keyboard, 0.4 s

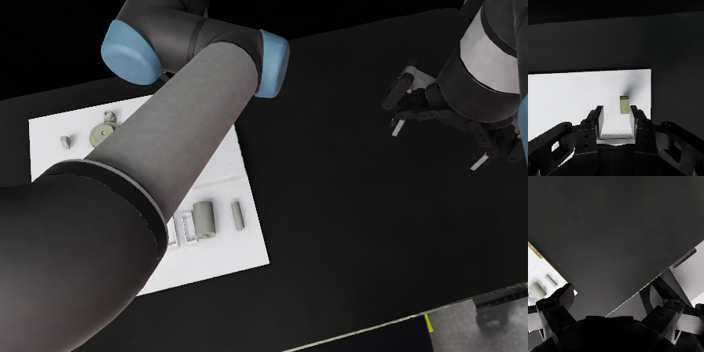R 198 453 245, -1 100 1, 89 2 -45, 85. L -120 691 493, 0 100 0, 98 0 20, 31. Camera 760, 0 91 41, 100 0 0

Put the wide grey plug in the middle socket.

L> d2 f1 w1 x1
